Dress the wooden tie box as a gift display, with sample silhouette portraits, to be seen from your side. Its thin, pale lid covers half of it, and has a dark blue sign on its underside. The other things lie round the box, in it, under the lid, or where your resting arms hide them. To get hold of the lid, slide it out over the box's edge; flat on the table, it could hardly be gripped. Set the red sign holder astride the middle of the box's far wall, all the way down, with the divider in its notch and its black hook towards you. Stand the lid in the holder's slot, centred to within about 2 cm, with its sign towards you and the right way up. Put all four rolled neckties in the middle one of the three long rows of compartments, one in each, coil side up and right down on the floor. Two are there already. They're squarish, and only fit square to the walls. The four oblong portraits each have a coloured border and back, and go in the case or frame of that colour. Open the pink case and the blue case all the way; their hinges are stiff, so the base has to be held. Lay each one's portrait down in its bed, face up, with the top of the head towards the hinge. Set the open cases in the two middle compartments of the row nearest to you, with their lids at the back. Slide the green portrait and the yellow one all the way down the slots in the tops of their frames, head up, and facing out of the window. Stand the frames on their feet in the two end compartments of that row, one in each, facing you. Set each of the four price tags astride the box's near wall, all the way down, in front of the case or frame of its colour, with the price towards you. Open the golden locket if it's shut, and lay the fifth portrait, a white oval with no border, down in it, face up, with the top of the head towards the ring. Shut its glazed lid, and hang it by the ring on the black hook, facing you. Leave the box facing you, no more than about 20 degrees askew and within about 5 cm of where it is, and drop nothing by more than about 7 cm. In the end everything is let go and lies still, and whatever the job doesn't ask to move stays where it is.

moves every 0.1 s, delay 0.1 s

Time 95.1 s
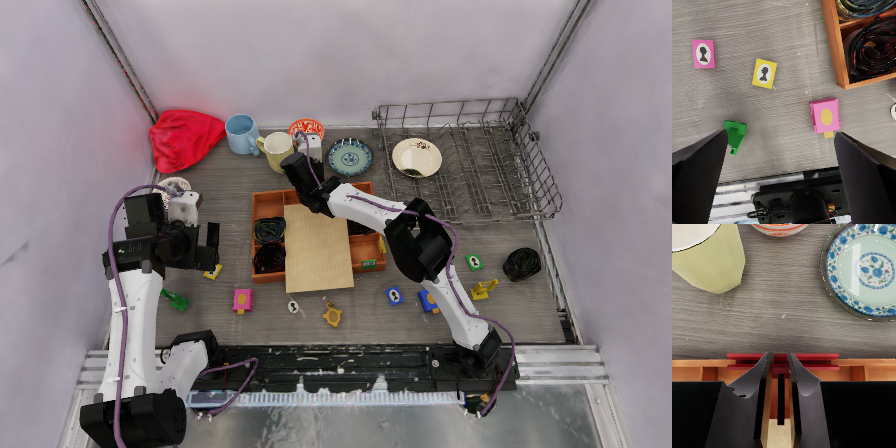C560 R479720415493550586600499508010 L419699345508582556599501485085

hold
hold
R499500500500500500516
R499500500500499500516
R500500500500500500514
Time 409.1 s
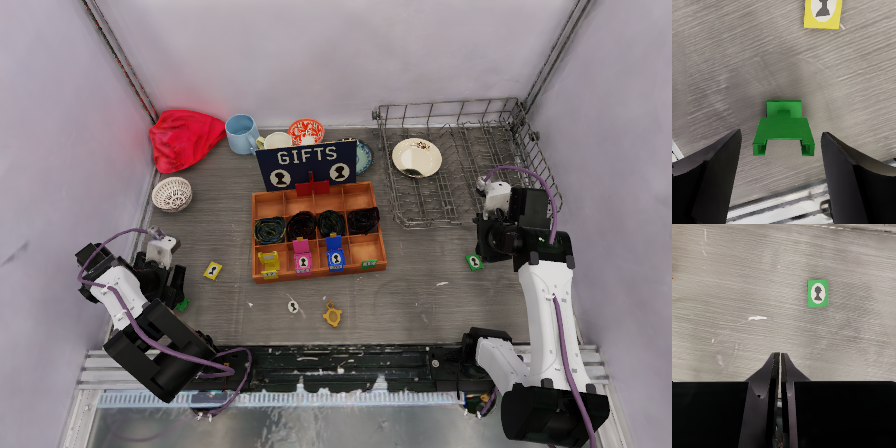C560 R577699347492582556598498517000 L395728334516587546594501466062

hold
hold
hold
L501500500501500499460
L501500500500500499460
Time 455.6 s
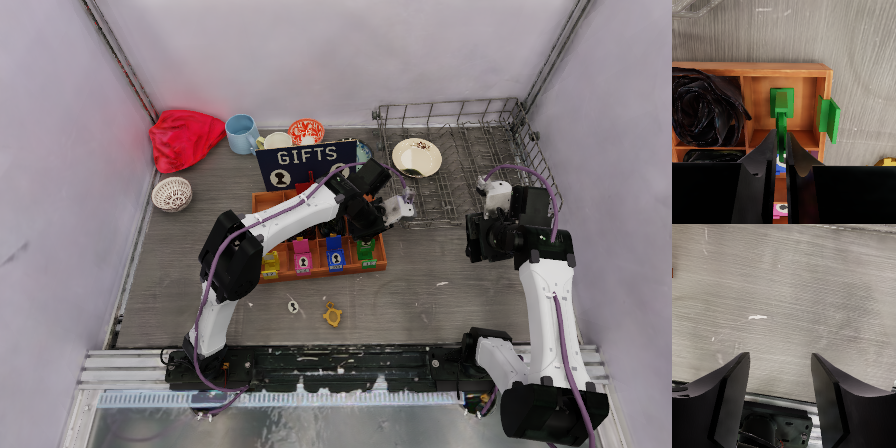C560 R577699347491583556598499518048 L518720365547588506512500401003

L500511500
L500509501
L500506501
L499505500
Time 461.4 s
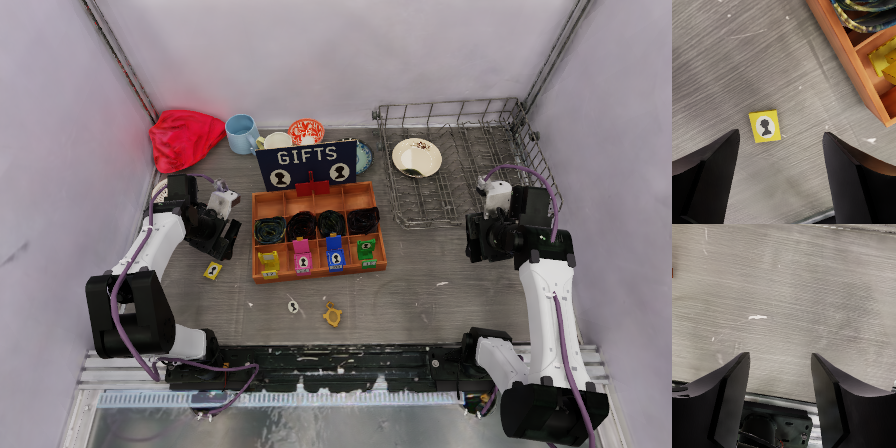C560 R577699347491583556598499518048 L422725361521592533587497451065

L481500488503494502500
L485502490503496502500
L485504487503495502500
L486502489503495502500
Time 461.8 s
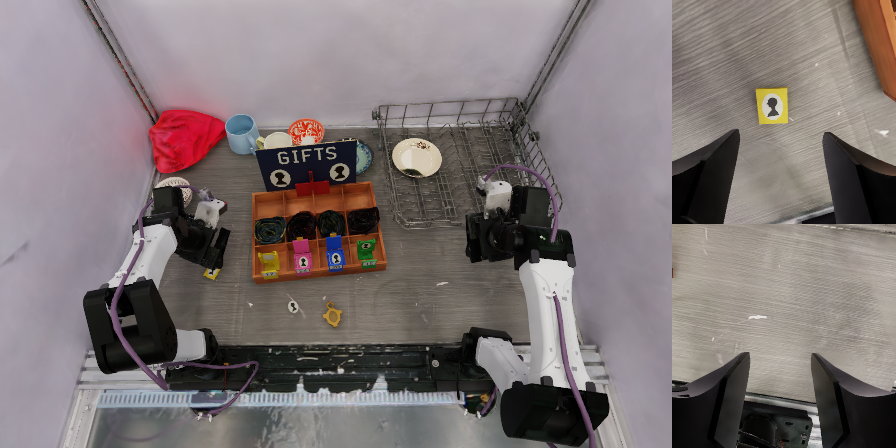C560 R577699347491583556598499518048 L415728355517592534592497460065

L490501495504497502500
L493502500504499502500
L495503501504500502500
L496504502503501502500
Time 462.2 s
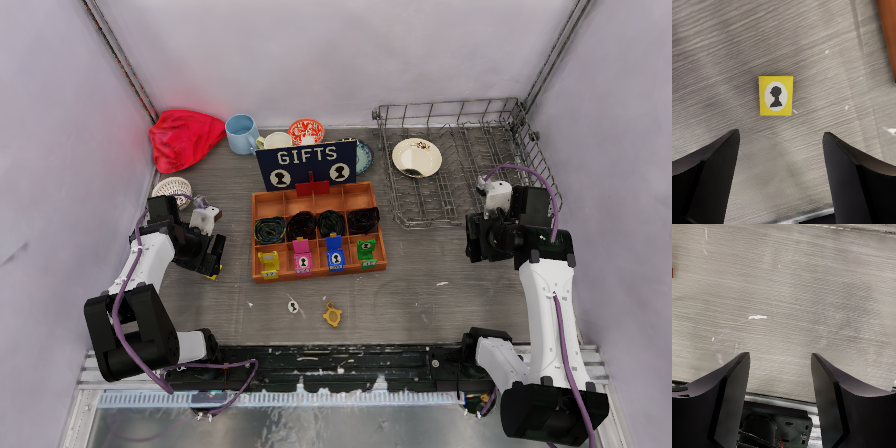C560 R577699347491583556598499518048 L413731352516592535593498464065

L496504502503501502500
L496504503503501502500
L496503502
L496501502
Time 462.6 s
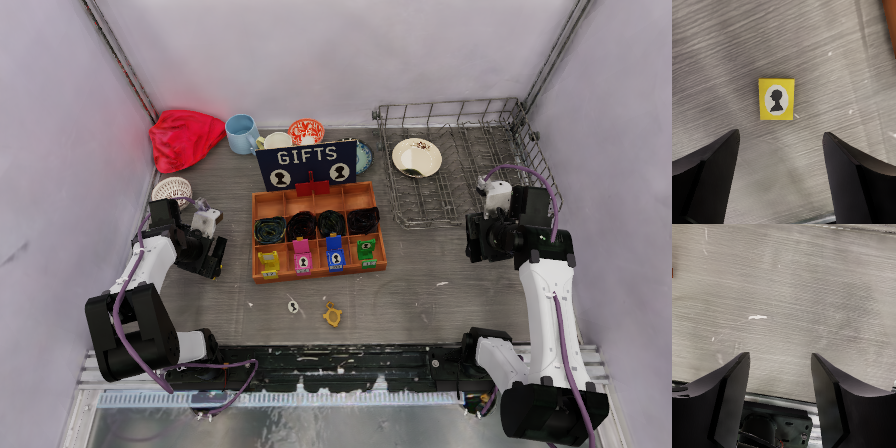C560 R577699347491583556598499518048 L413733352515592536593499464065

L496499502
L496499501
L497499500
L497499499
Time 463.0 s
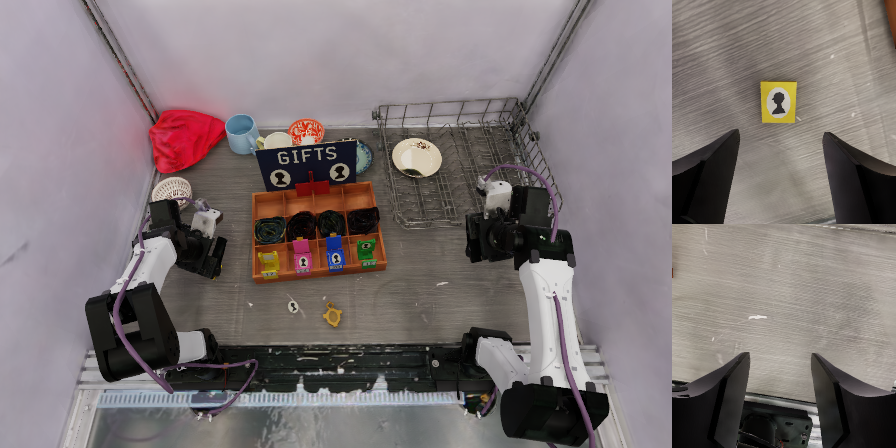C560 R577699347491583556598499518048 L412733353515592537593500463065

L498499499
L498499499
hold
hold
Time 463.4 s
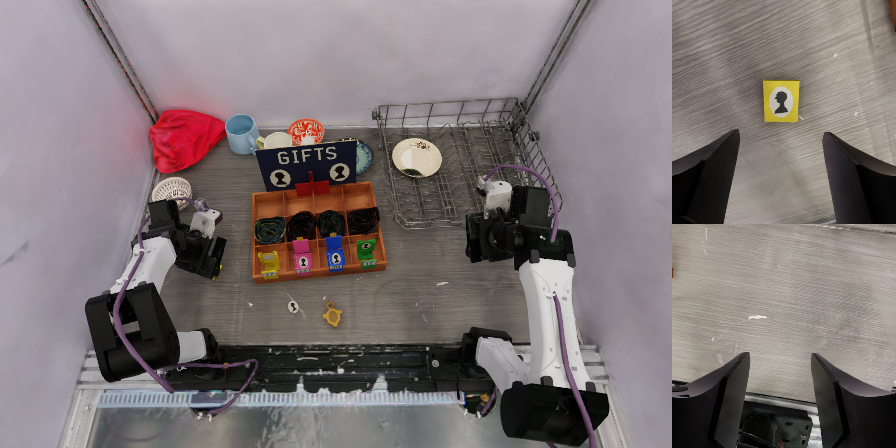C560 R577699347491583556598499518048 L412733353515592537593500463065

hold
hold
hold
L502508501500500500485
L503515502500501500485
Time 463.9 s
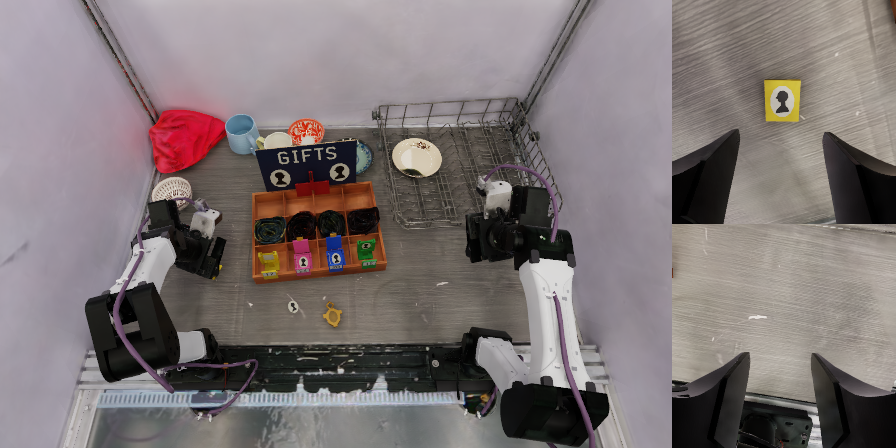C560 R577699347491583556598499518048 L412733353514592537593501463063

L504517504500501500489
L503517506
L502515508
L502514508
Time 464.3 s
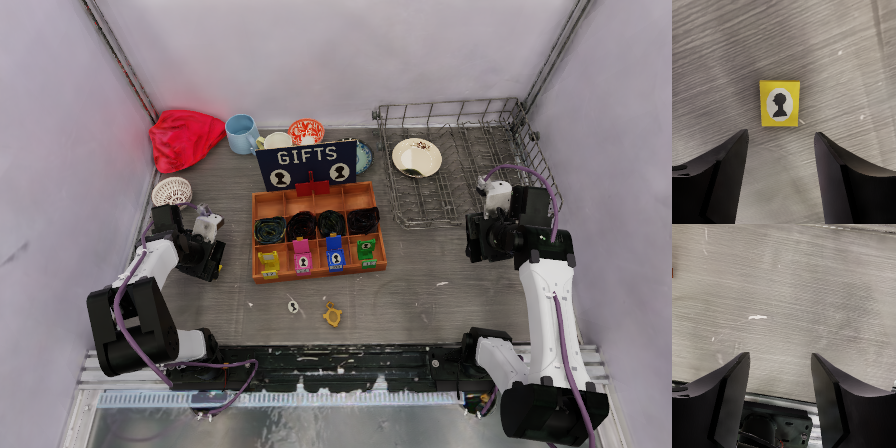C560 R577699347491583556598499518048 L412738352514592536593500463051

L503512507
L503510507
L503509507
L503510506
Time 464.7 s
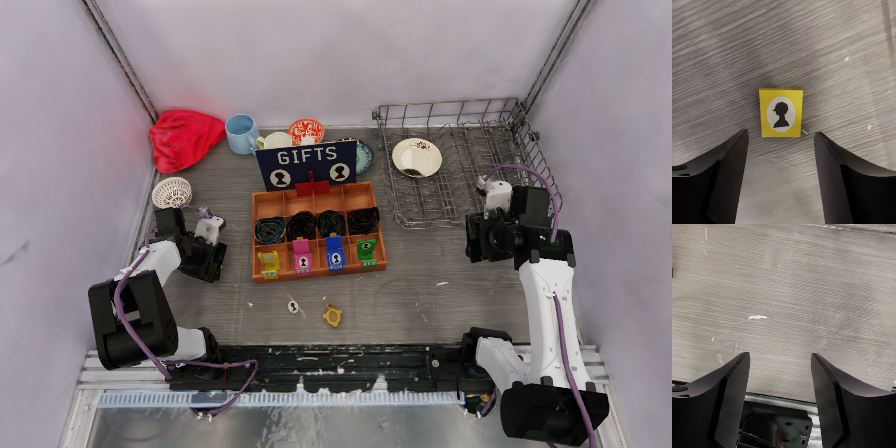C560 R577699347491583556598499518048 L412741352514592537593501463051

L503511505
L503508504
L503505504
L503502504
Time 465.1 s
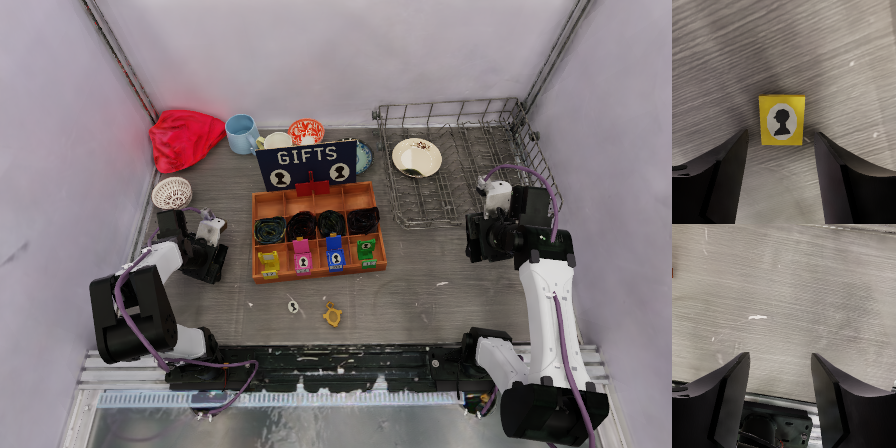C560 R577699347491583556598499518048 L412744353514592537593501463051

L503502504
L504502503
L503502502
L502502501
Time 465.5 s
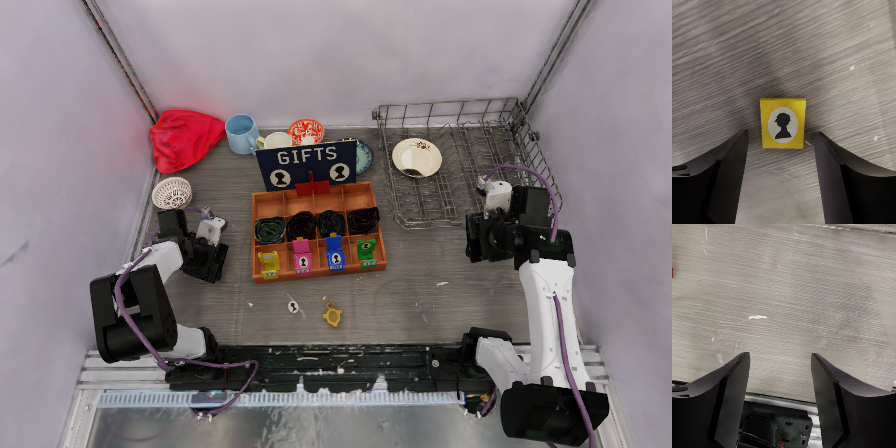C560 R577699347491583556598499518048 L412744354514592538593501462051

L501502500
L501502500
L501502500
L501502500
L501502500
L501502500
L501502500
L501502500
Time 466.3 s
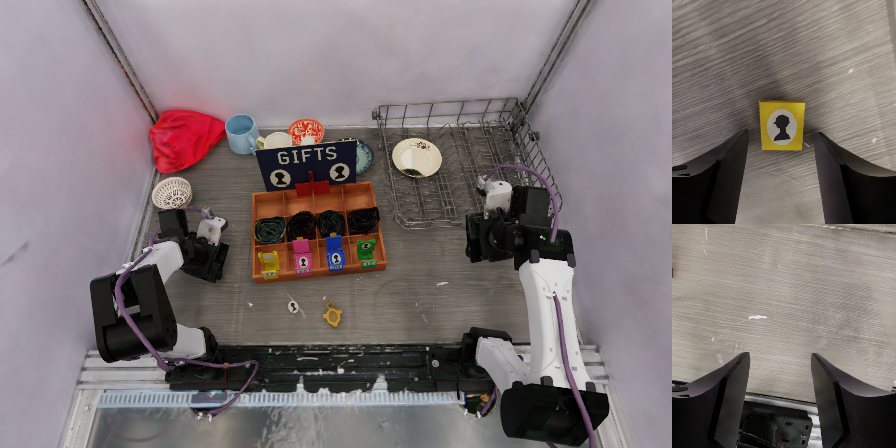C560 R577699347491583556598499518048 L412744354514591538593501463051

L501502500
L501502500
L501502500500501499460
L501502500500501499460
L500502500500501500461
L499502500500501501468
